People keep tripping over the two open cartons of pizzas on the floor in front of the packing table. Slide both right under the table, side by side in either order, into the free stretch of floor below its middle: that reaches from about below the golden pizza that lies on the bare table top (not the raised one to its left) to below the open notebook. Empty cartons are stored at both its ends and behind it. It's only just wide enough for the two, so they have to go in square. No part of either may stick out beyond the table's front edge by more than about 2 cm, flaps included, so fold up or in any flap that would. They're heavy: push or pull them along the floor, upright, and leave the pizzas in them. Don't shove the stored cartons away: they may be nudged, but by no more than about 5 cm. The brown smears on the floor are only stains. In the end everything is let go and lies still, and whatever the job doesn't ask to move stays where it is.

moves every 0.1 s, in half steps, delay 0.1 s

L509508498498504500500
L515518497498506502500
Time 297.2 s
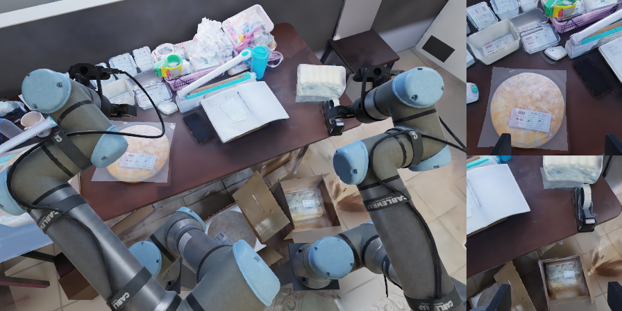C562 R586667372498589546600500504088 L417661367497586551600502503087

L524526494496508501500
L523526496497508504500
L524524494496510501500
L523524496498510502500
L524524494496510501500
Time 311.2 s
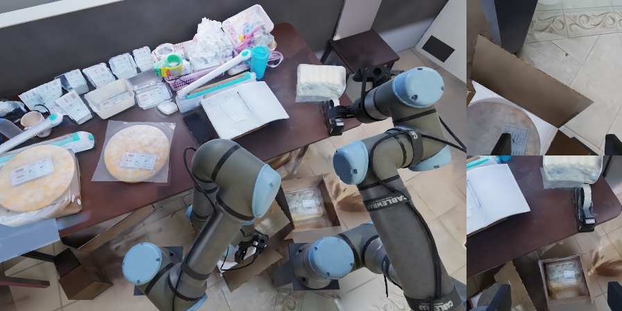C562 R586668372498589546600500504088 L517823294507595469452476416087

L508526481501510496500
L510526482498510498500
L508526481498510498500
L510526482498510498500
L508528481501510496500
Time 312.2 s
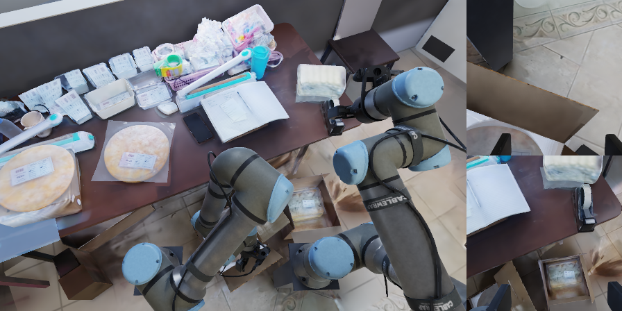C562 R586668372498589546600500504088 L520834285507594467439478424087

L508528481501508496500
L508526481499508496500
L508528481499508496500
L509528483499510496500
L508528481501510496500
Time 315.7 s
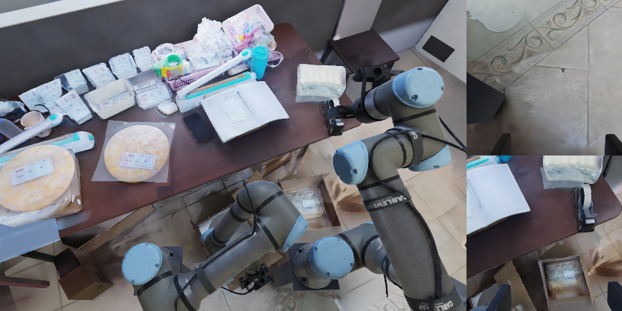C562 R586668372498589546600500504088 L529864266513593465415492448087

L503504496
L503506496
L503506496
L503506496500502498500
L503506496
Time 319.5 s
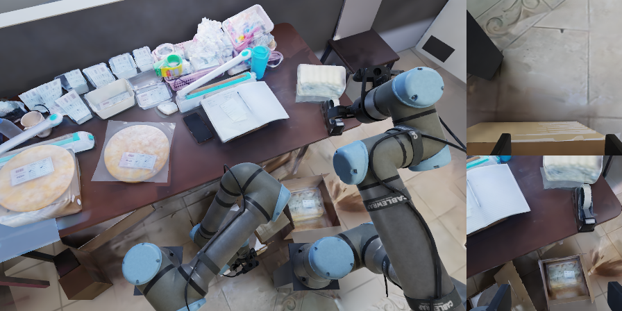C562 R586668372498589546600500504088 L515870287508596473413494451088

L482500527504500503500
L482504527
L482506529504500503500
L484506531504500501500
L484504529
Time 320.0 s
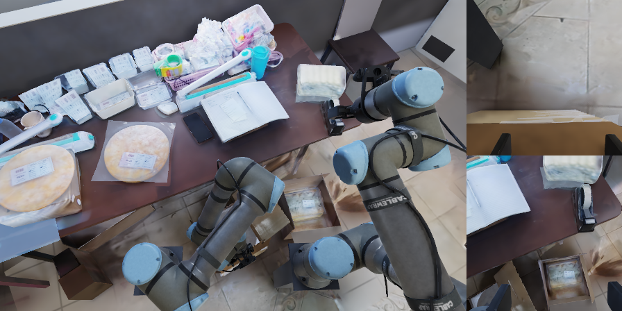C562 R586668372498589546600500504088 L511871293507597475413494451088

L484506528504500503500
L485508524
L488510522504500503500
L488508520
L490506518504500503500
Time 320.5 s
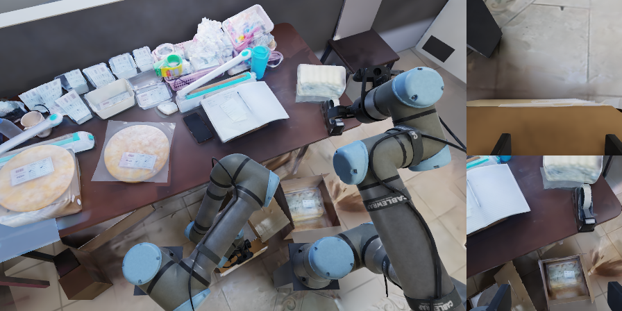C562 R586668372498589546600500504088 L508872299506597477413493451088

L491506517
L491506515
L491506513
L494504509
L503484496502500500500
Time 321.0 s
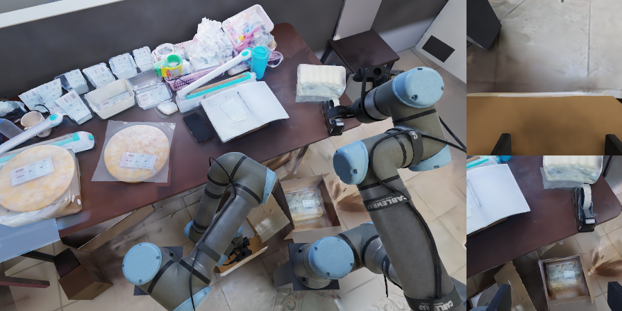C562 R586668372498589546600500504088 L506874302505598479413493450088

L509464485
L509466485
L505484497
hold
hold
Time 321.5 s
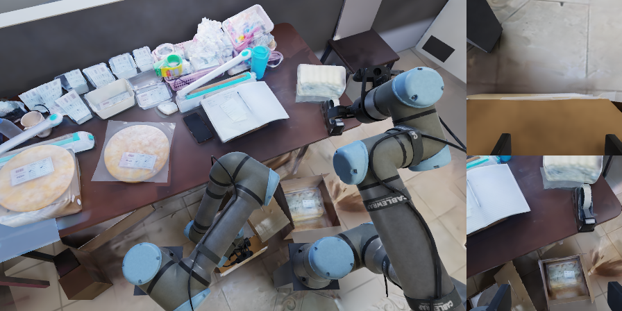C562 R586668372498589546600500504088 L507869300504598479413493450088

L504512501502500502500
L516544499503500505500
L534588494504500511500
L549624489506500513500
L561642481507500516500
L562644475509500514500
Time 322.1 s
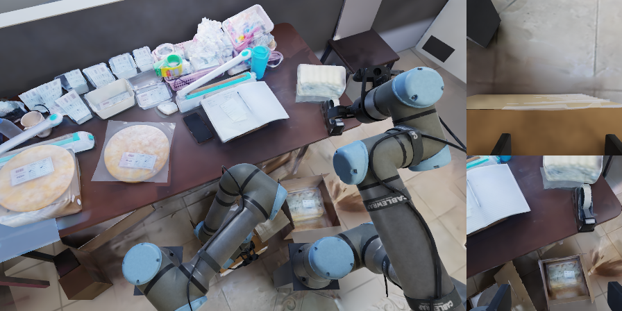C562 R586668372498589546600500504088 L514885299498598482414489450088

L559632469510500512500
L549606471510500510500
L531570480507500507500
L514532489
L501508496
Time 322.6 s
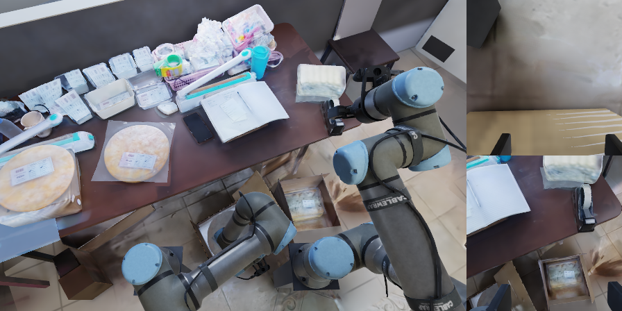C562 R586668372498589546600500504088 L525909294490599489415486449088

hold
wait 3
L494502511509502506500
L488504520518504510500
L487504526522504512500
L488504522518504512500
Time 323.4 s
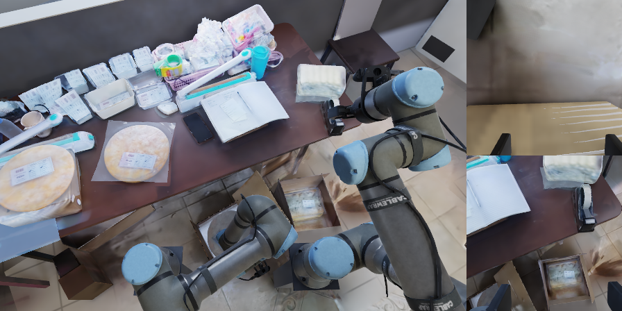C562 R586668372498589546600500504088 L524910296486599496415486450088

L491502517511502508500
L491502513505502505500
L492500509502500502500
L492500509501500504500
L491500513
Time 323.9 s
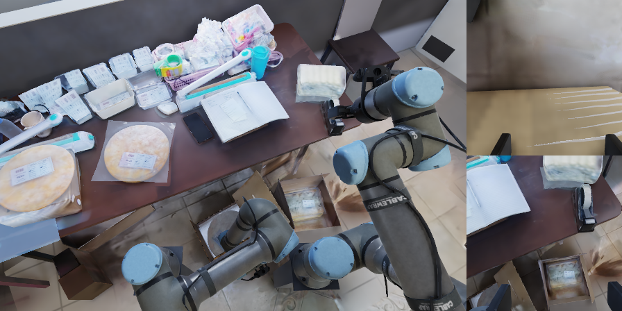C562 R586668372498589546600500504088 L522911299482598502415485450088

L489498516503500505500
L489498516503500505500
L489498522505500505500
L490498520505500505500
L489498526505500507500
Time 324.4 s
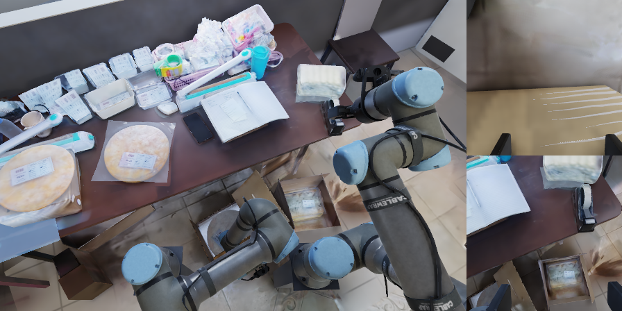C562 R586668372498589546600500504088 L521910300480598503415484450088

L491498523503500505500
L490498529505502505500
L494498521
L490498531505502505500
L494498521
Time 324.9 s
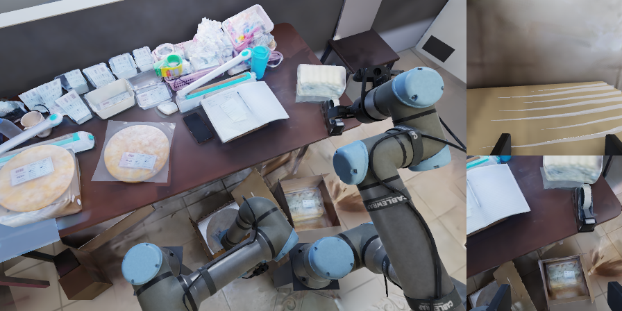C562 R586668372498589546600500504088 L519910302477597505415482451088

L492498529505500505500
L496496520
L494496529
L495496526504500503500
L493496535505500505500
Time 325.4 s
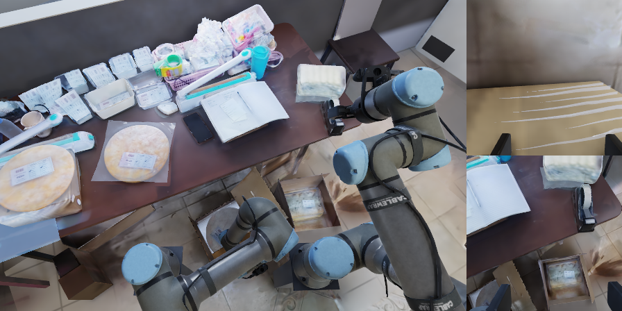C562 R586668372498589546600500504088 L518910303475597506415481451088

L500500500500500500500
L500500500
L508498481
L507498487
L504500491
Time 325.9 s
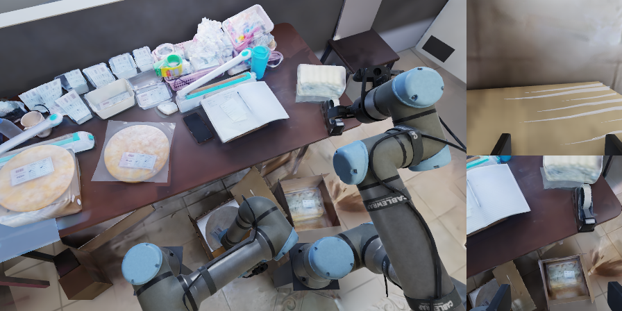C562 R586668372498589546600500504088 L518910303475597506415481451088

hold
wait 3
L502506502503500505500
L502514502507502507500
L499512504507502507500
L495506503
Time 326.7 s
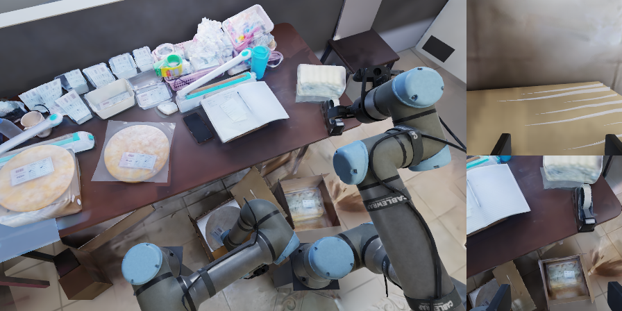C562 R586668372498589546600500504088 L518911303472596508416480451088

L495498507
L494498509502500502500
L494498509
L495496507501500504500
L496496507502502502500
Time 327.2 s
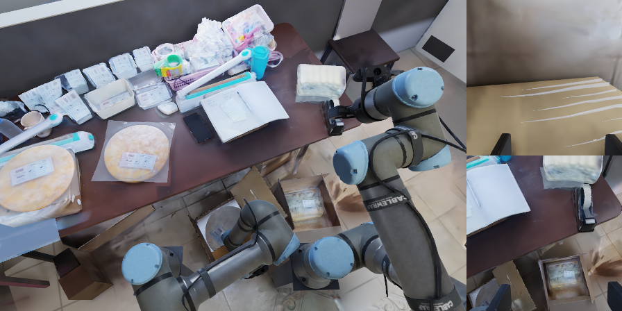C562 R586668372498589546600500504088 L517911304470595509416478451088

L496496509
L498496510504502503500
L495498507
L495496507
L494496511502500502500
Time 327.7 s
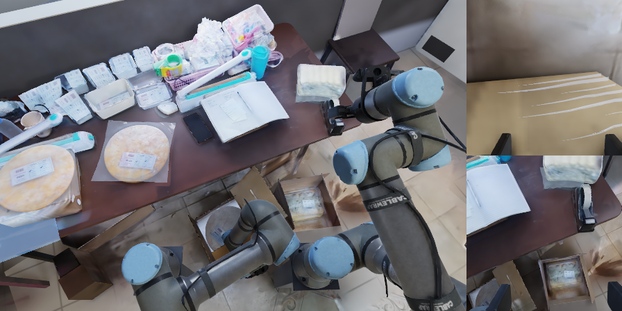C562 R586668372498589546600500504088 L517911305468594511416477451087

L493496513503500505500
L493496515
L495494515
L492494519505500505500
L489492522505502505500
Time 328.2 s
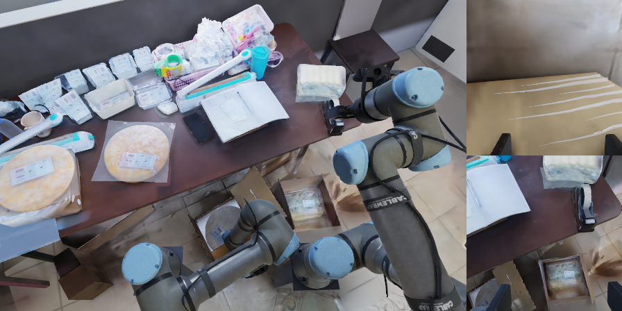C562 R586668372498589546600500504088 L516910306467594511416476451087

L493494515505502505500
L487492524507502505500
L495496515
L495496515
L493498515504500503500
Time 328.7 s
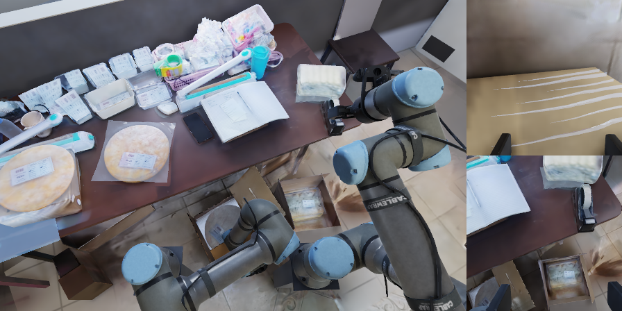C562 R586668372498589546600500504087 L515910308466593514416476451088

L493496515
L493498515
L491496515504500503500
L491496517
L491496515
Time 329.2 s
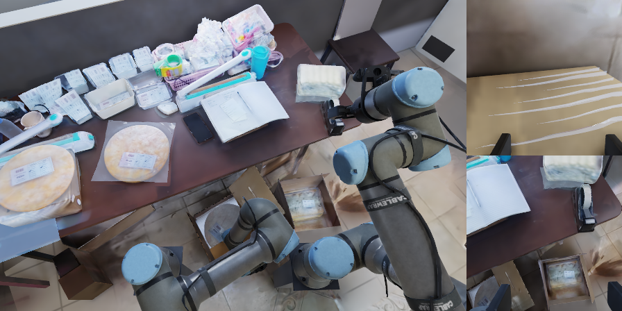C562 R586668372498589546600500504087 L514909310465592515416476451088

L491496513504500503500
L491496515
L491496515506502503500
L491496515
L491496515
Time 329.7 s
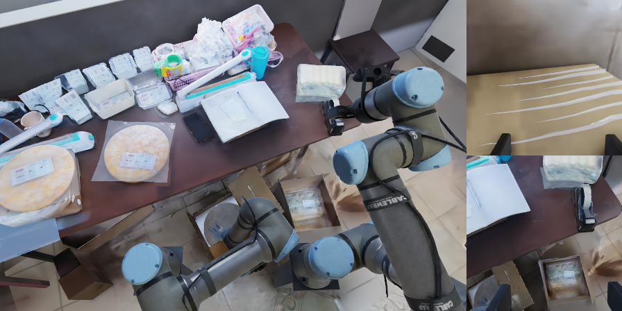C562 R586668372498589546600500504087 L513909311464592516416475451088

L490496518506502503500
L489494524507502504500
L491496517
L487494526507502504500
L491496517
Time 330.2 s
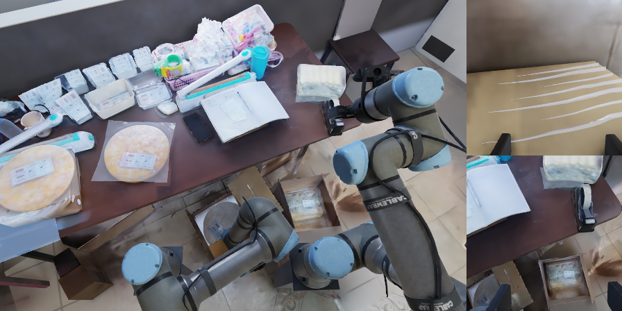C562 R586668372498589546600500504087 L512908313463591518416475451088

L487496524
L491498517
L485496526
L489496514
L486498522
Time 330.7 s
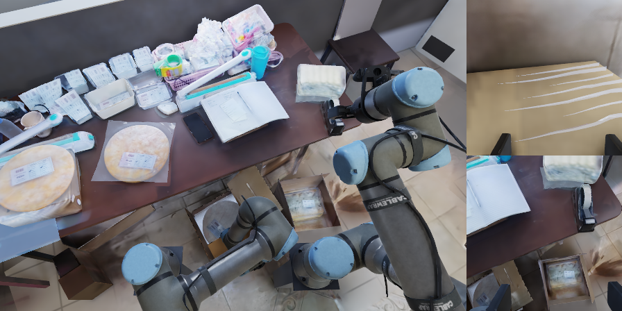C562 R586668372498589546600500504087 L511908315463591519416476452088

L489498516504500501500
L488498520
L485496526
L500500500500500500500
L500500500
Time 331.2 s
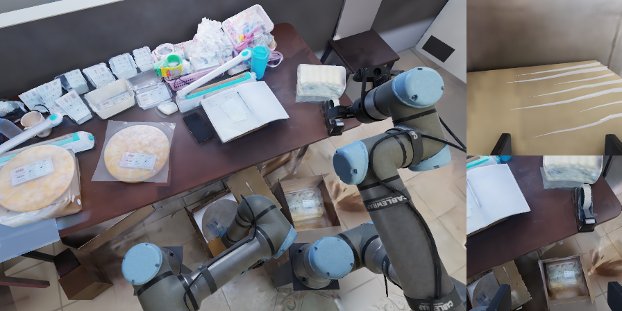C562 R586668372498589546600500504087 L510908317463591520416477452088

L507498483
L510498480
L507498483
L504500493
hold
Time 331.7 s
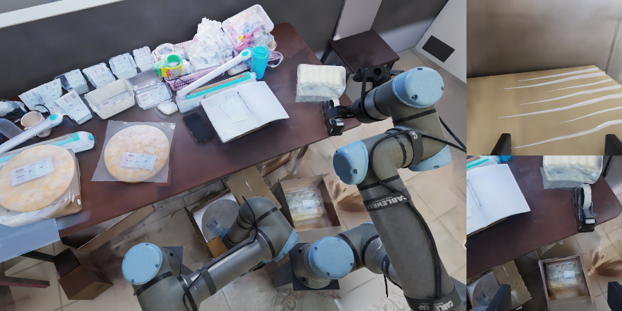C562 R586668372498589546600500504087 L512907314463591520416476452088

hold
L502512500501500504500
L502524500500502510500
L500528500500502510500
L496528497500502510500
L496528497502502511500
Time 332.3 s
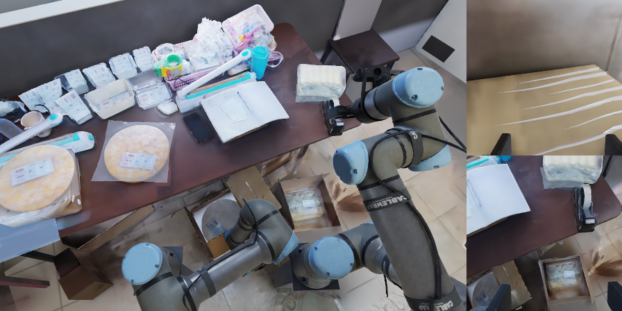C562 R586668372498589546600500504087 L512911314459589520417473452088

L496522497500502510500
L494510501
L493500505
L495500507502500500500
L495498507
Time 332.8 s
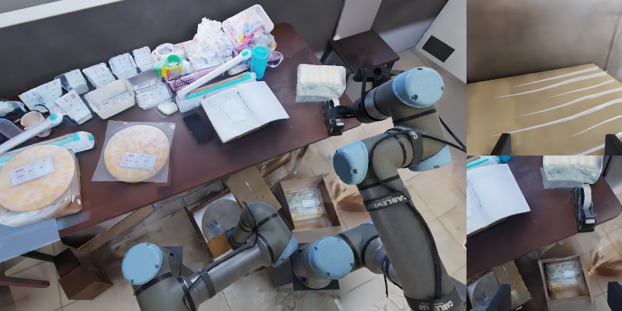C562 R586668372498589546600500504087 L512914315455587521417469453088

L493498507
L493498507
L493498507502500502500
L495498507
L495498507
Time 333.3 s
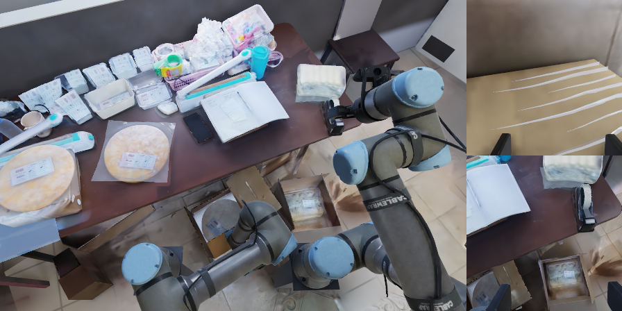C562 R586668372498589546600500504087 L511913316455586522418469453088

L495498507
L494496509502502500500
L492496509
L494496509
L492498509502500502500
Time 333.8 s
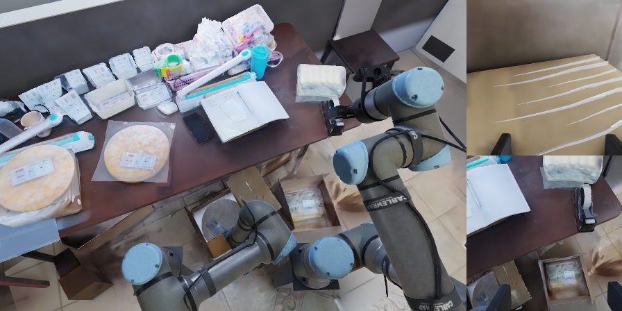C562 R586668372498589546600500504087 L510913318455586523417469453088

L492496511
L491494513
L493494513504500501500
L493494515
L493494515
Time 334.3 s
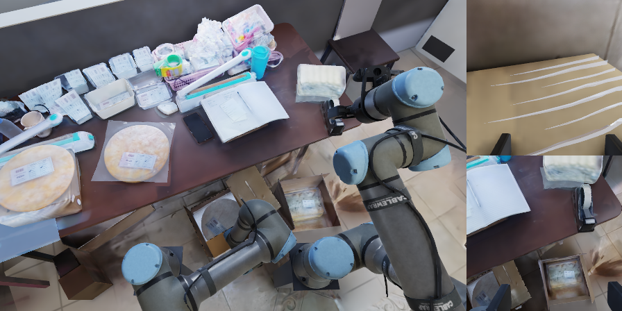C562 R586668372498589546600500504087 L509912319454586524417469453088

L491494515
L491494513502500500500
L493494513
L493492513504500499500
L493492513
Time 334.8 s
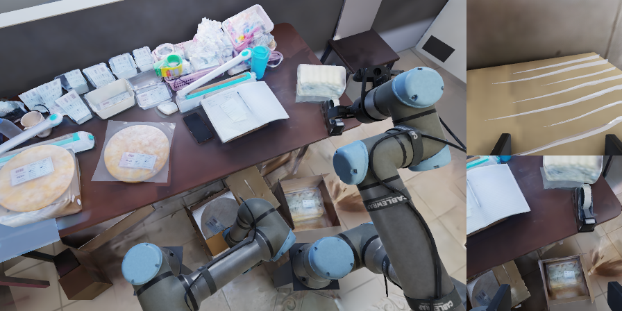C562 R586668372498589546600500504087 L508912321455586525417470453088

L493492513
L490490518
L493494515502500498500
L493494515
L493494517505500497500
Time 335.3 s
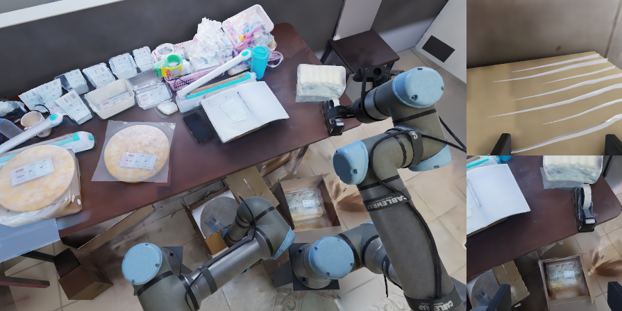C562 R586668372498589546600500504087 L507911322455586526417471452088

L490492520
L493494513
L490492518505500497500
L489496512
L491496513503500496500
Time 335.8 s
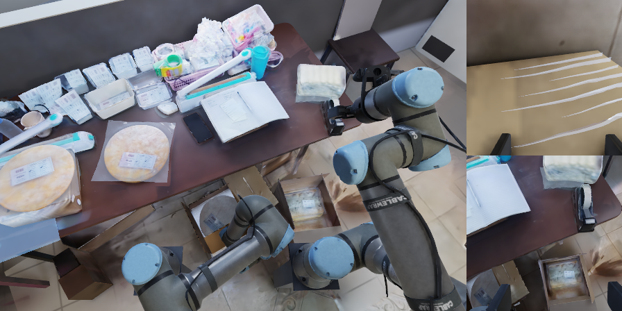C562 R586668372498589546600500504087 L507910324457586527416473452088

L489494514
L492496509504500499500
L487494516
L492496509502500498500
L489496512
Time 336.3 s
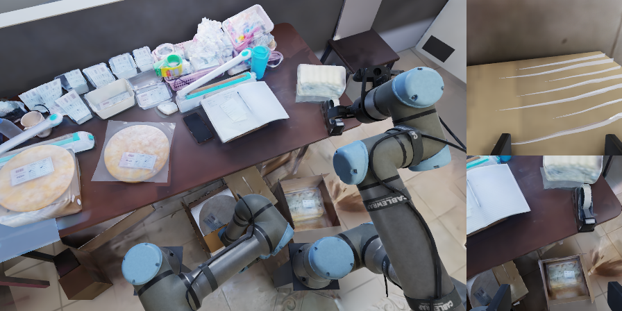C562 R586668372498589546600500504087 L506909326459587528416476452088

L490496508502500498500
L487496512
L491498506
L487498512504500499500
L491498506
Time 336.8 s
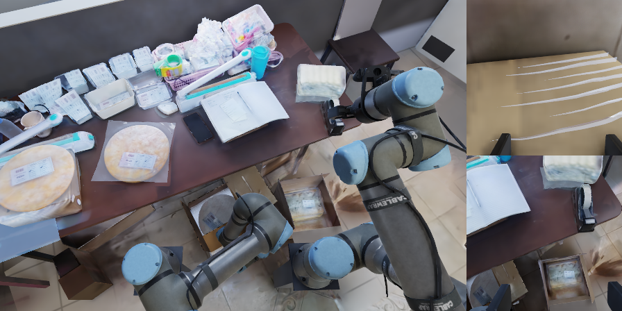C562 R586668372498589546600500504087 L506908327461587529415478452088

L491496506502500498500
L491494506
L493496507502498498500
L492496509
L490494510503500496500
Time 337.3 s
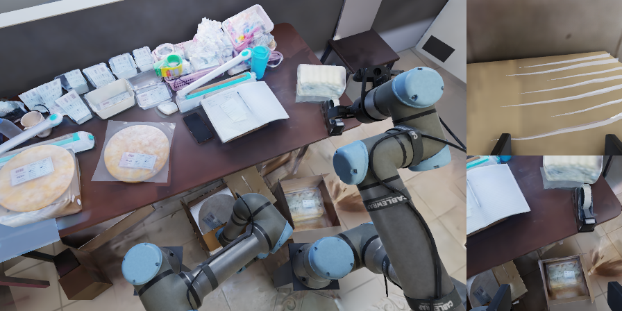C562 R586668372498589546600500504087 L506908327462587530415480451088

L491496504
L491498504
L493498503
L493498503
L496498501
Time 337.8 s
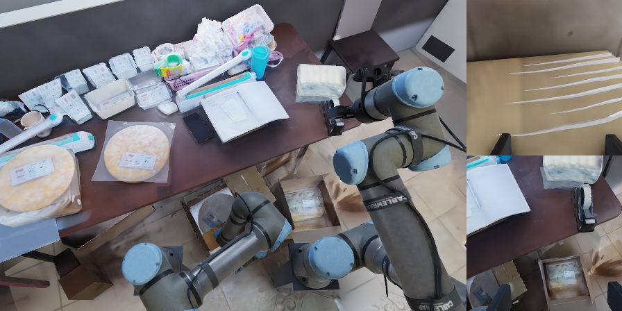C562 R586668372498589546600500504087 L505908328463588531415481452088

L500500500
hold
L502500498
hold
hold
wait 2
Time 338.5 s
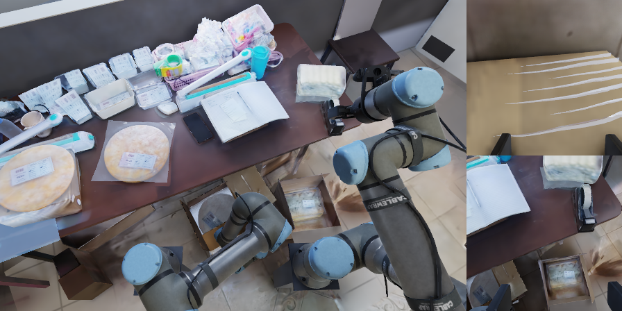C562 R586668372498589546600500504087 L505907328463587531415481451088

hold
L504498501498500498500
L518494503494500497500
L539486508487502495500
L559474510480502496500
L577462511475502493500
L592446510469502492500
L604428510463504489500
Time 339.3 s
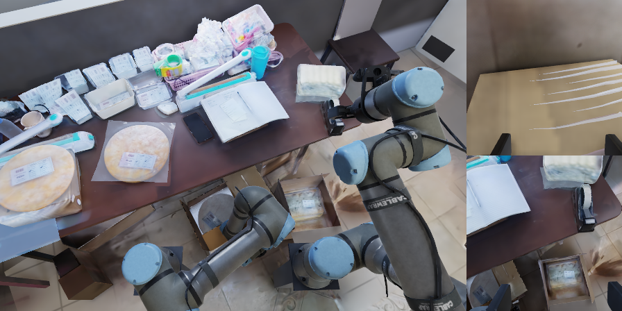C562 R586668372498589546600500504087 L517902330467592520413478455088

L615406508460504486500
L620384503458502484500
L622362500455502481500
L622338493453502479500
L618314489452502474500
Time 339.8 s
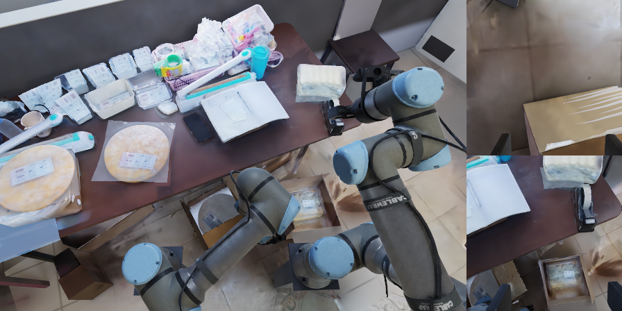C562 R586668372498589546600500504087 L543878330478597489410476465088

L614290482452498474500
L605272476452498472500
L596256470455496471500
L586246466456496467500
L575240462458492467500
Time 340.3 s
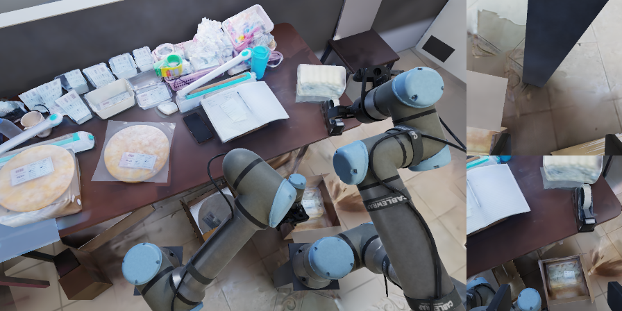C562 R586668372498589546600500504087 L568829325499589454406484471088

L563240459459492468500
L551244457463490468500
L543252459467490469500
L532268459471488470500
L524288462475488473500
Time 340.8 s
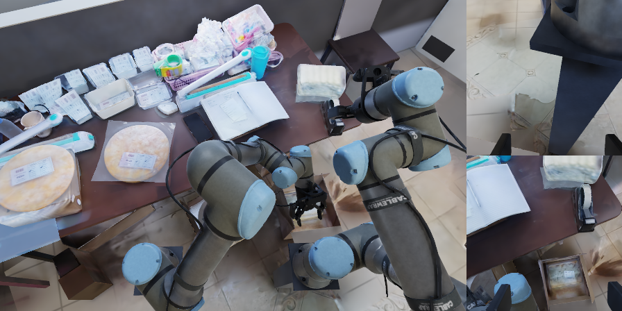C562 R586668372498589546600500504087 L581771316523569431405499467088

L515314464478490475500
L510340469482490480500
L505372474485492483500
L503406482488492487500
L500444490493496493500
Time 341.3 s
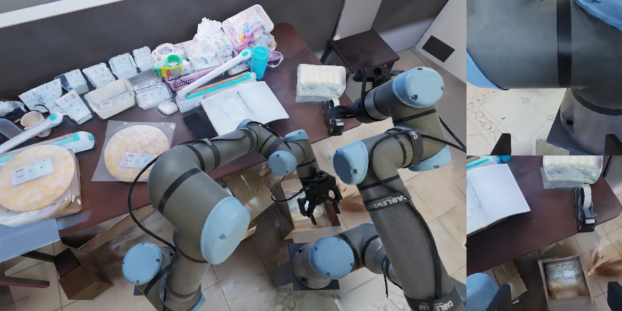C562 R586668372498589546600500504087 L584733309539553424409509460088

L499478496
L498496500
hold
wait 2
L496498509500498500500
L485488536501490504500
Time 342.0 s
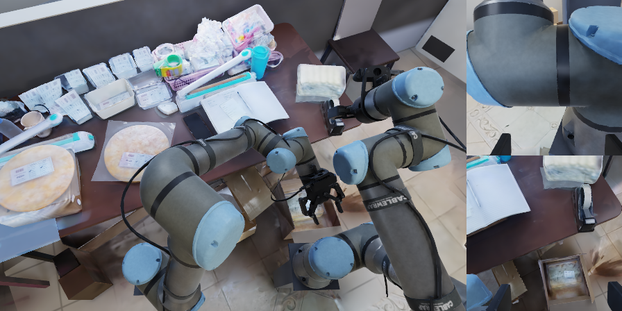C562 R586668372498589546600500504087 L584728308541550424410510458088

L467472573502480509500
L443454613505468515500
L419440643506456520500
L392430666505446525500
L364420681505436527500
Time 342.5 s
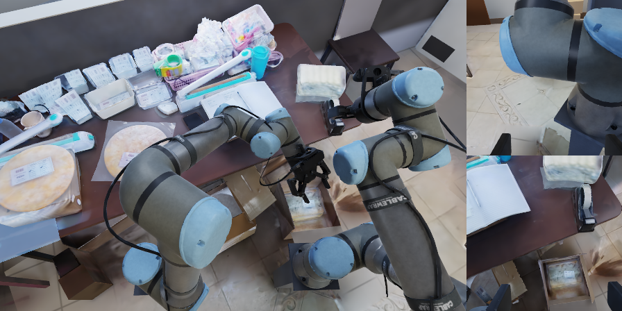C562 R586668372498589546600500504087 L573720329551557436420503440088

L333412687504426529500
L303406681504416531500
L277404668502408533500
L257404648500402533500
L240404622498396530500
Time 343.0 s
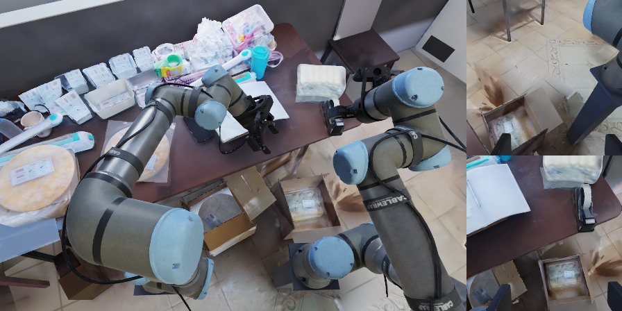C562 R586668372498589546600500504087 L532699369564573475471492405088

L231408592497392528500
L229410561497390524500
L236414527496388522500
L248420497498390518500
L267426472499392516500
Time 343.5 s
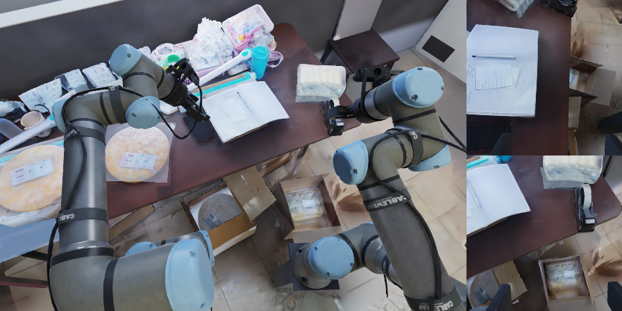C562 R586668372498589546600500504087 L472679386548585523555492417088

L291434453502398513500
L318440440502404511500
L346450435503416507500
L376458435503426507500
L405468443503440505500
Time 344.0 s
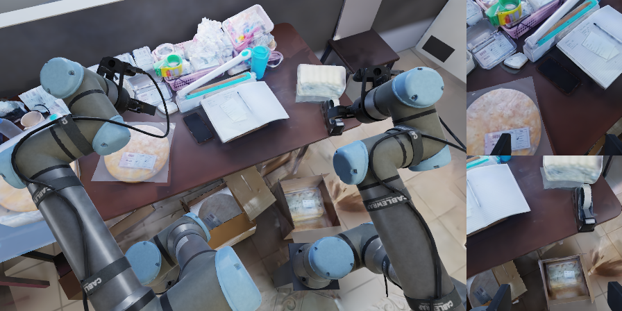C562 R586668372498589546600500504087 L429665374512587548597499477088

L434478454503454505500
L459486471504474503500
L482494486502488500500
L496500497
L500502500
